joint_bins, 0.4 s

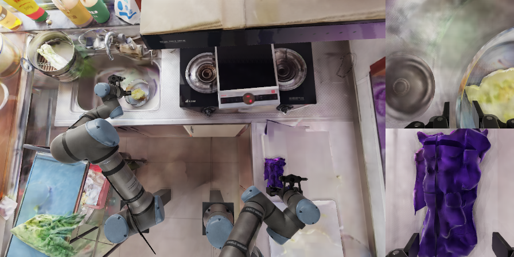R joints -134 -83 -148 -33 97 -44, 165 -521 224, 17 0 -99, 0 -100 0, 87. L joints -66 -144 -91 -21 84 24, 729 372 48, 25 0 -97, -1 -100 -1, 30. Camera 282 -189 1309, 16 9 -98, 0 -100 -9

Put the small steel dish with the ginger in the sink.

127 154 140 91 128 127 255 128 156 121 106 128 128 89
